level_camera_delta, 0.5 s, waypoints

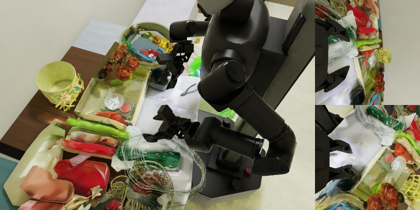R 39 1137 850, -35 92 -16, -45 -1 89, 45. L -51 1091 577, -71 59 38, 48 1 87, 92. Camera 1264, 0 84 54, 100 0 0

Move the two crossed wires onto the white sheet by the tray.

R544568394522485461499
